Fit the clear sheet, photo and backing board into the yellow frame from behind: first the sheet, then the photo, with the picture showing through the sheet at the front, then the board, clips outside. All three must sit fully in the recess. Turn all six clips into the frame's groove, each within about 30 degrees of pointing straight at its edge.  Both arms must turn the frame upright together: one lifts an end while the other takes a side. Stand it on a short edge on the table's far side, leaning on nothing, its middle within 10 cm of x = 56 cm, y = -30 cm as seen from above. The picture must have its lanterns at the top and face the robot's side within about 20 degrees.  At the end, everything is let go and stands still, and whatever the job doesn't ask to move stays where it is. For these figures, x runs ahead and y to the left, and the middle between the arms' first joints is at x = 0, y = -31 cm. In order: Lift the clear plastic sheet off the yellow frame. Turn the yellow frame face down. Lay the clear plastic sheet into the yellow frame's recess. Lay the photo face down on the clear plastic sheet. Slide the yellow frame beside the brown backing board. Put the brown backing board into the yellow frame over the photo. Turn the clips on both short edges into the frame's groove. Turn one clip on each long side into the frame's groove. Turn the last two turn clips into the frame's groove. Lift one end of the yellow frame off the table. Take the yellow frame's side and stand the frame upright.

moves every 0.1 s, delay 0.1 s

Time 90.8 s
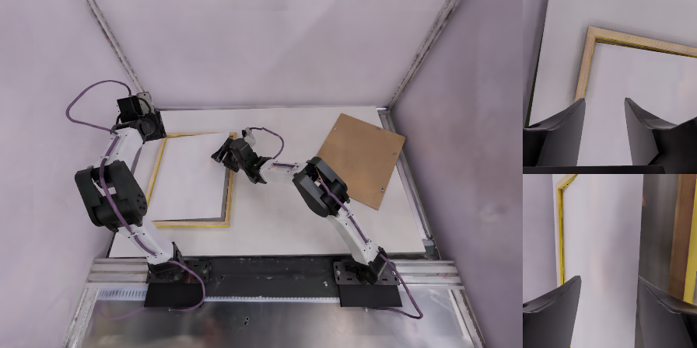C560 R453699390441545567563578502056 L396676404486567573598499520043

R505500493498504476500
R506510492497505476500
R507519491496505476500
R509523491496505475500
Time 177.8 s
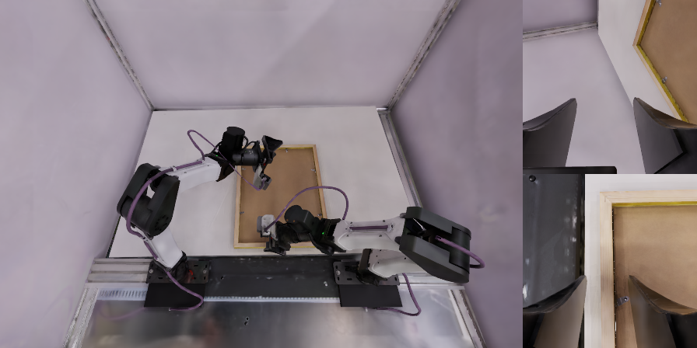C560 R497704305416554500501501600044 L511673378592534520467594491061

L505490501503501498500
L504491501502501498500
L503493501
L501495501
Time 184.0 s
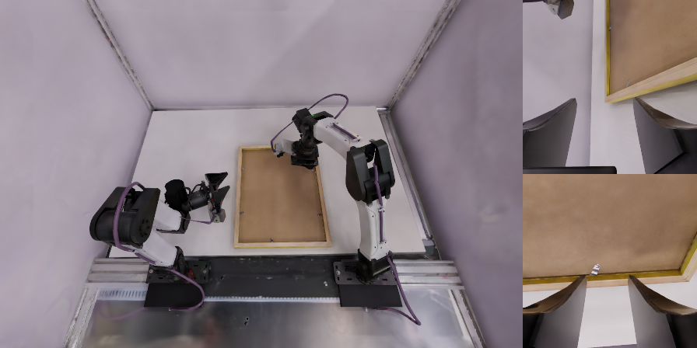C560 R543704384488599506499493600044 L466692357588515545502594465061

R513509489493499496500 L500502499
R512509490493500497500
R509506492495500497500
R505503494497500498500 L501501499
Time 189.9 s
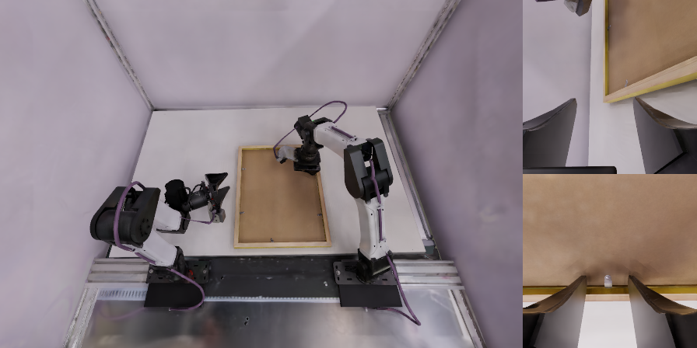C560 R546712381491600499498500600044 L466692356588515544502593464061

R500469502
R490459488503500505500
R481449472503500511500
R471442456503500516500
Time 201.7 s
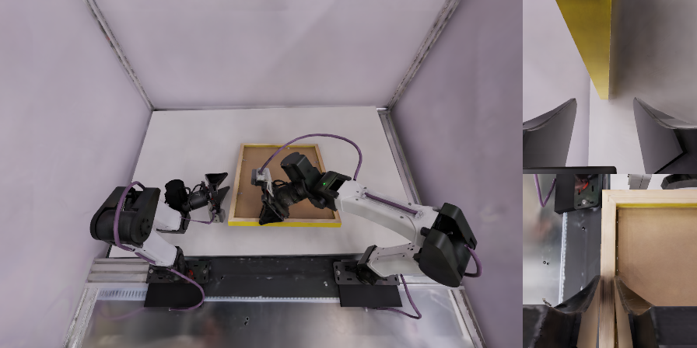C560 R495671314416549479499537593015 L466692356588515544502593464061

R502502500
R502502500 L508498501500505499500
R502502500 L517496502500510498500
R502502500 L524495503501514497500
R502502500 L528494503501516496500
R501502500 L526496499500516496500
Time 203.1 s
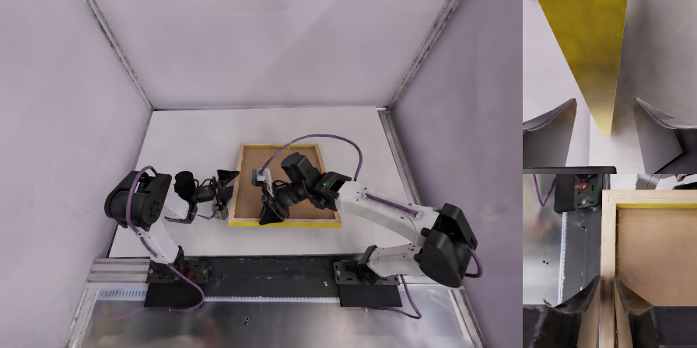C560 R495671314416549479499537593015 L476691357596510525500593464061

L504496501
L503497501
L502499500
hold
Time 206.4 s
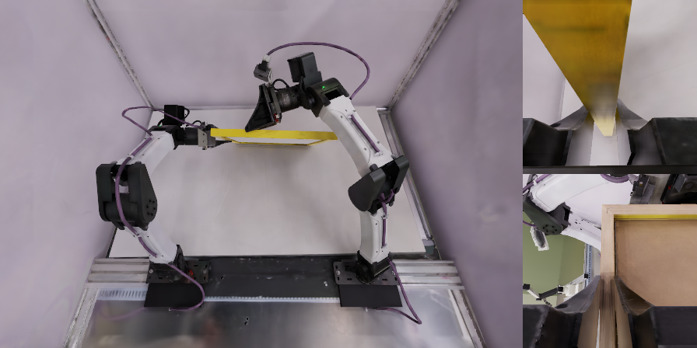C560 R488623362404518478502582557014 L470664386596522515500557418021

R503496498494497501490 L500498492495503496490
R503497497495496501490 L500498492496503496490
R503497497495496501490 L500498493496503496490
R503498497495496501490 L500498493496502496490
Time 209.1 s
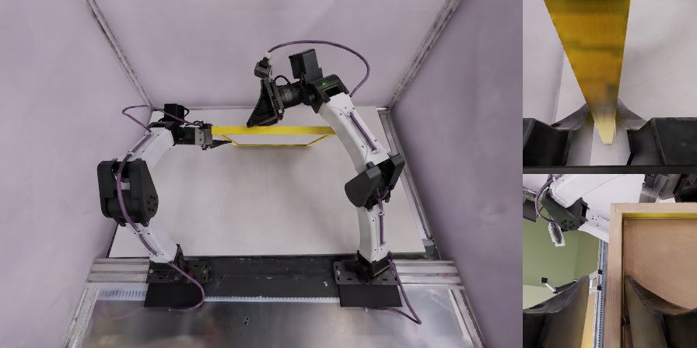C560 R489620361405513472496586551039 L470663384598519511499555416021

R525488511512520498500
R529480506523524498500
R527475501534525499500
R525473499541526499500
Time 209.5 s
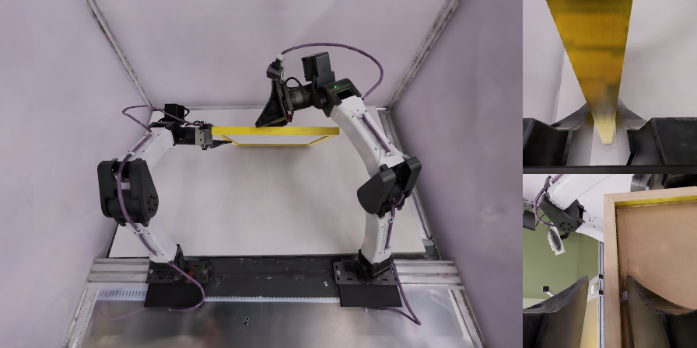C560 R496620361403515482504586551040 L470663384598519511499555416021

R525477500542525498500
R527475500541524498500 L496499501
R532474499541524498500 L495493509494494502490
R537472496540524498500 L496487516487492503490
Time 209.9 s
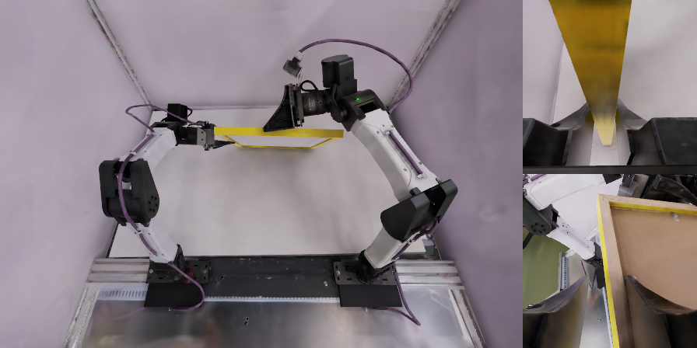C560 R502619358402521504518567572041 L472663383598517508497553415021

R545476492536525496500 L497483523481490503490
R551482490533525493500 L497484527476488503490
R558497490525526489500 L494495529472487502477
R564514492517526486500 L492503530468486502475
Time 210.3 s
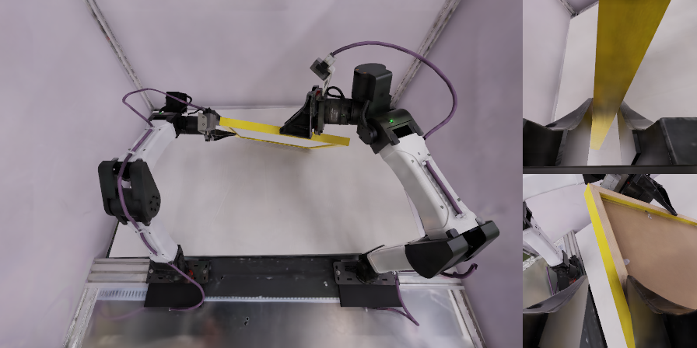C560 R514612353406519528534541585041 L474654387598517509500545411026

R568532494507527483500 L490508532466486502473
R571541503505530481500 L492506532470489501474
R573542506505531479500 L495503532476494500476
R575541503506531478500 L496500534481497499479
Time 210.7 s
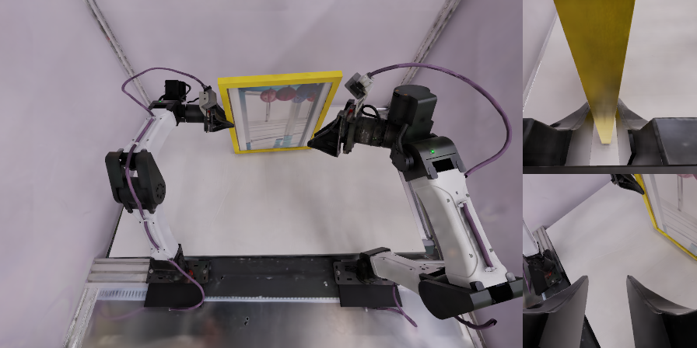C560 R532617346415526546552530580041 L472655397596522515512512401021

R577538500507530478500 L498501524491500500479
R578537498507529477500 L498502512497501500479
R578538497507528477500 L499502501503501501490
R578538497506527476500 L501501500505502501490
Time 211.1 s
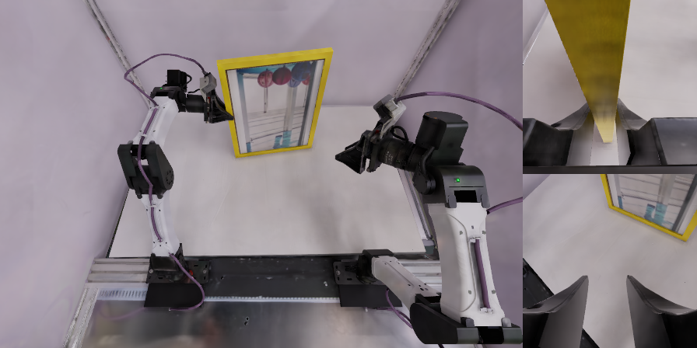C560 R552626341433535565573519565041 L471655405596523514515495401021

R558531501504521480500 L501501500506502501490
R537520504503513485500 L501501501506502501490
R520512507502507488500 L501501500506502501490
R517510509502506490500 L501501501505502501490
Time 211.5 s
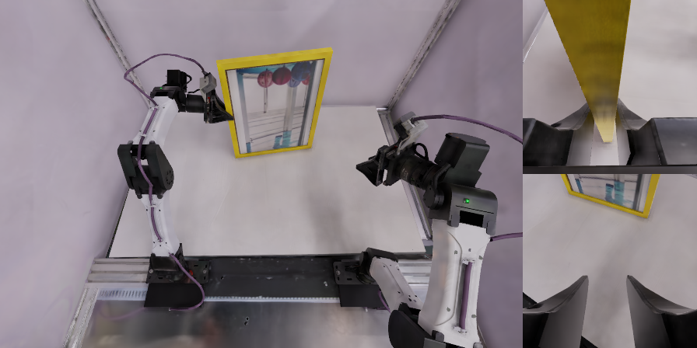C560 R565631338448540576584508554041 L471655404596524513515495401021

R516509510502507491500 L501501501505501501490
R517508510502507492500 L501501502505501501490
R516506510502507493500 L501501503504501500490
R514502509503507494500 L501501503504501500490
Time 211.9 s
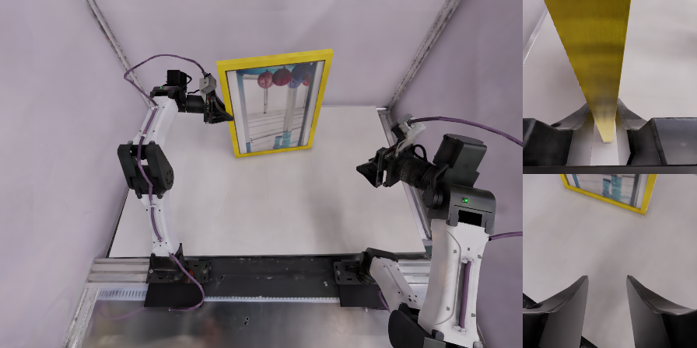C560 R566634338449542575584506553041 L471655404596524513514496401021

R511500508503506495500 L500501503503500500490
R508499506502504497500 L500501503
R505499504501503498500 L500501503
R502498502 L500501503
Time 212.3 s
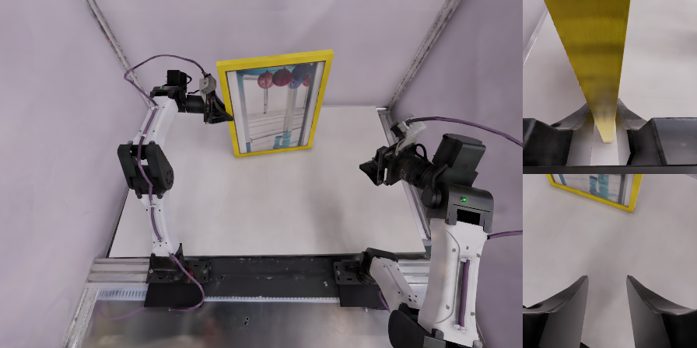C560 R568634340455543578587501550041 L471655404596523513514497401021

R500498500 L500501503
R499498499 L499501503
R499498499 L499501503
R498498499 L499501503
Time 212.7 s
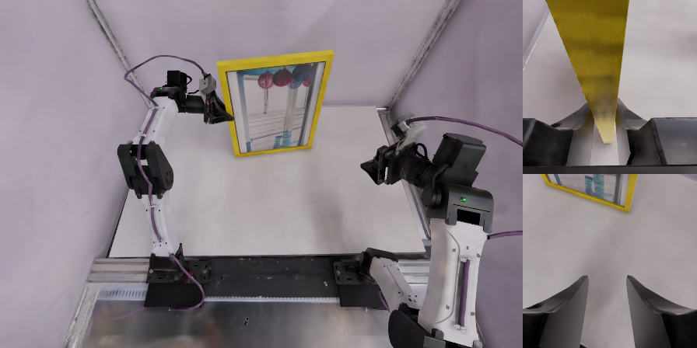C560 R569634341456543579588500548041 L471655404597522512513498401021

R498499499 L500501502
R498498498 L500501502
R499498499
R499499499 L499501501
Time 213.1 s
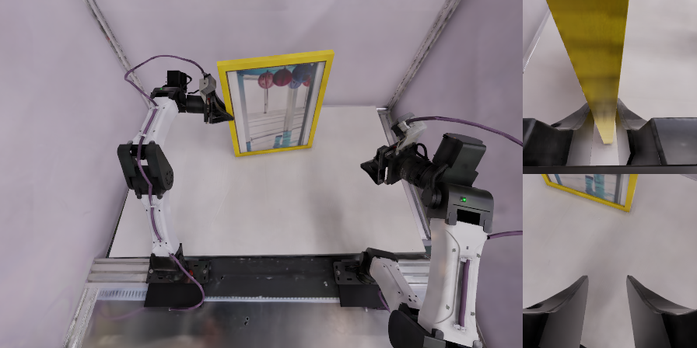C560 R569634341456543579588500548041 L471655404597522513514498401021

R498499499
R498498498
R499498499
hold
R499499499
R498498498 L499500501501500501529
R498499498 L499500500501500501529
R499499499 L500500500500500501527
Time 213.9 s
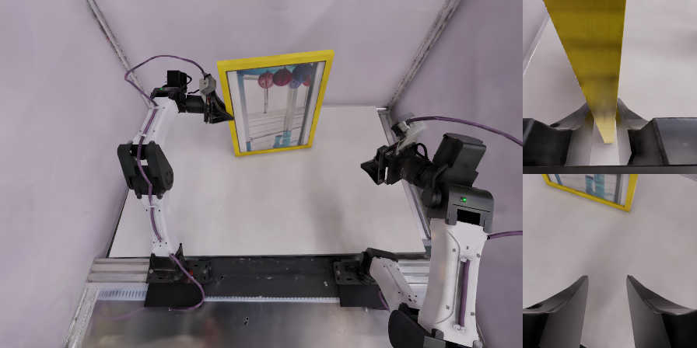C560 R569634341456543579588500548041 L471655405596523514514501401034

L502498494495501498500
L502497492494502497500
L502496492494502497500
L502496492494502497500
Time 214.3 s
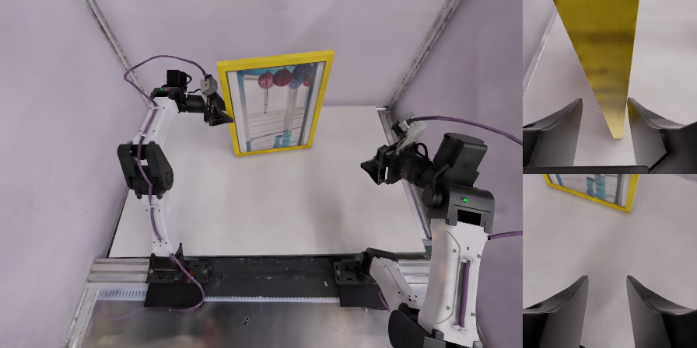C560 R569634341456542579587500549041 L470656406595526516515504401049

L503496494496502497500
L503498496497501497500
L502501498497501497500
L501502499498501498500
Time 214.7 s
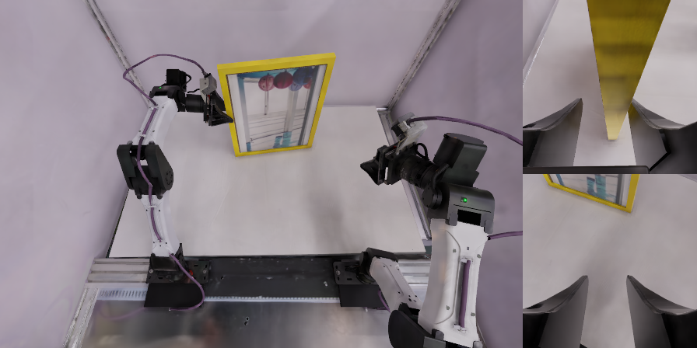C560 R569634340456543579587500549041 L471654405596525514514502401049

L501502500
L501503500
L500504501
L499504501
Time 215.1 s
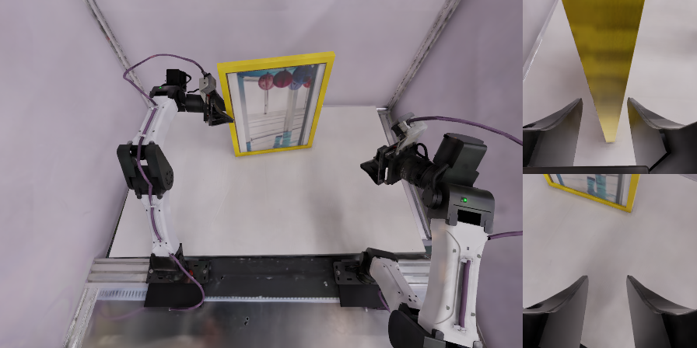C560 R569634340456543579587500549041 L471654404596523513513501401049

L500504501
L500502501
hold
hold
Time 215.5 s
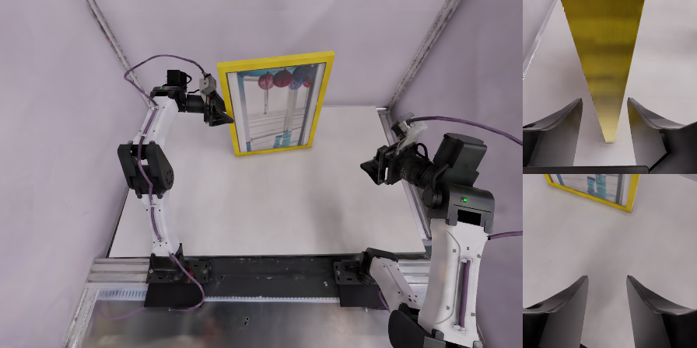C560 R569634340456543579587500549041 L471655405596523513513500401049

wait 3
L494498497500493500527
L487497493500486500527
L480493489501480500519
L473473495508475502500
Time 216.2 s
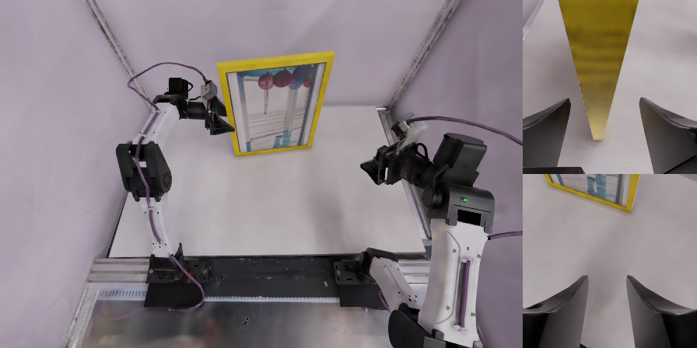C560 R569634340456543579587500549041 L470661401596524515518490402075

L468460497513473504500
L467462493512471505500
L466472485508471506500
L465479480504471506500
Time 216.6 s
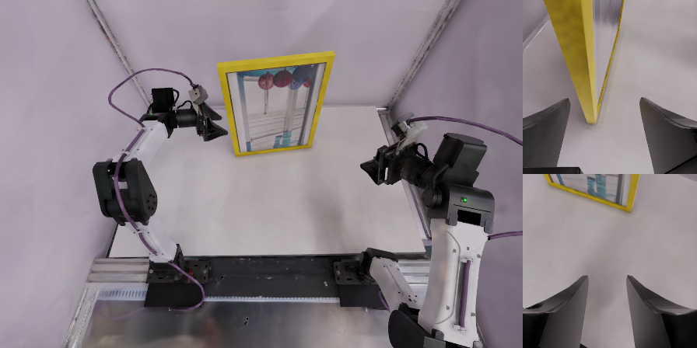C560 R569634340456543579587500549041 L463655394590525536538493408075

L464482477503470507500
L463484475502470507500
L465486476502472507500
L467488479502474507500
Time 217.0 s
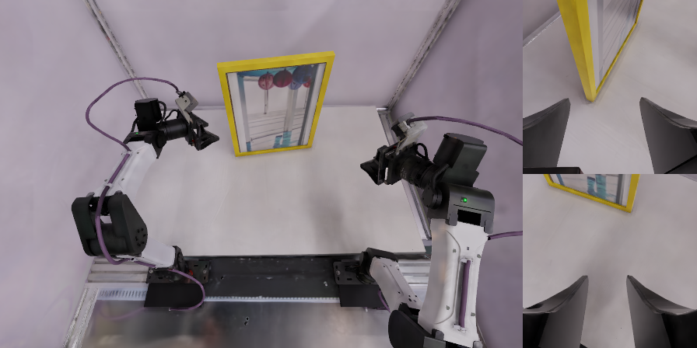C560 R569634340456543579587500549041 L455651384578530555559495419075

L471493486501478506500
L476500489499482505500
L481504496498486503500
L486505499499490503500
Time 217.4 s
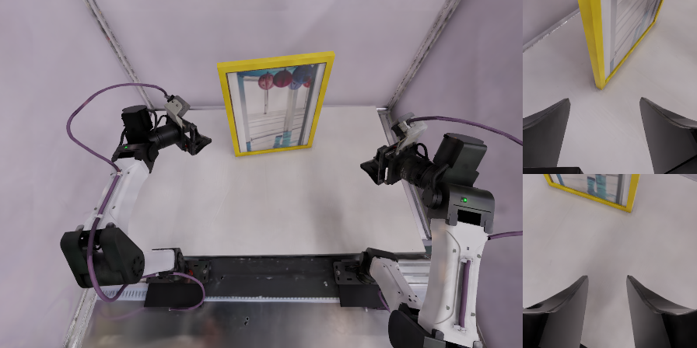C560 R569634340456543579587500549041 L449647378567531567571499430075

L489504501500492502500
L490502501501493502500
L491501501501494502500
L491499501502494502500
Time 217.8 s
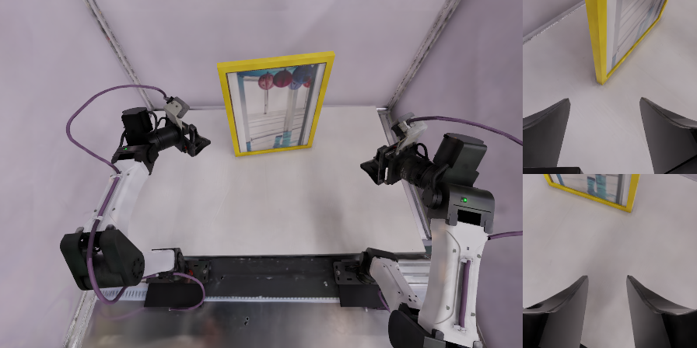C560 R569634340456543579587500549041 L448649378565533569573497432075

L492497501502496502500
L495497501502497502500
L497497502
L499499502
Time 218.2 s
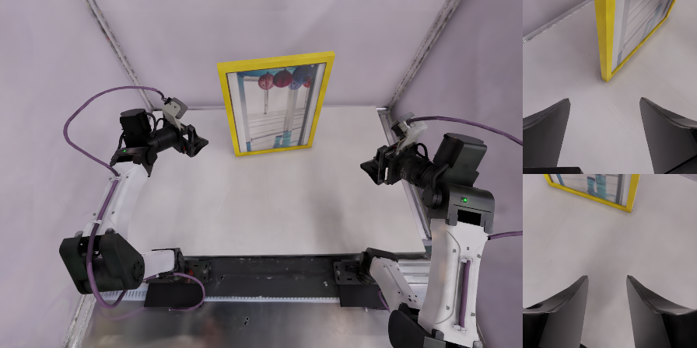C560 R569634340456543579587500549041 L446649378561534571576499435075

hold
L501498501
L501498501
L501498501
L501498501
L501498501
L501498501
L501498501
L501498501
L501498501
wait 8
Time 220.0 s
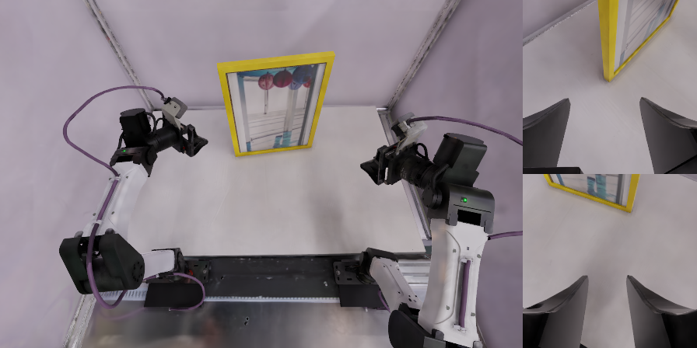C560 R569634340456543579587500549041 L446649378560534572577500436075

hold
hold
hold
hold
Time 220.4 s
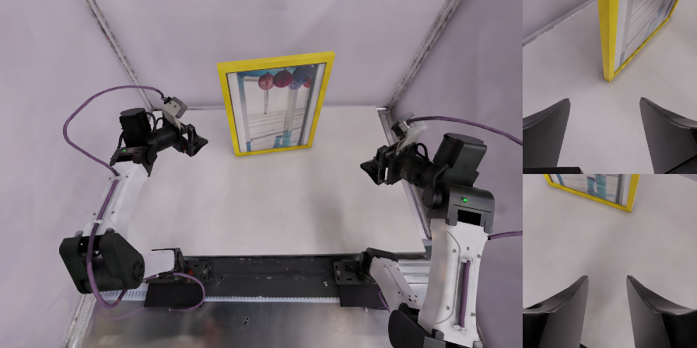C560 R569634340456543579587500549041 L446648378561534572577499436075

hold
hold
hold
hold
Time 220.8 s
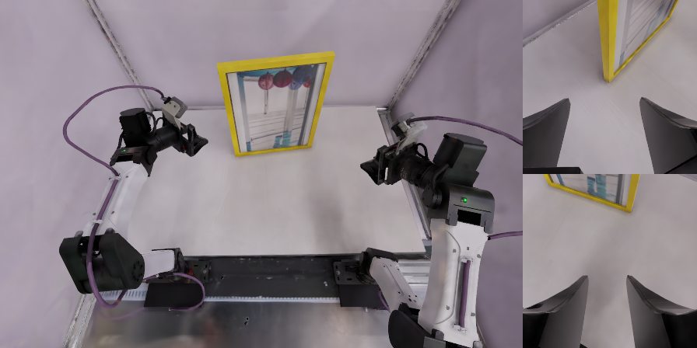C560 R569634340456543579587500549041 L446648378561534572577499436075

done
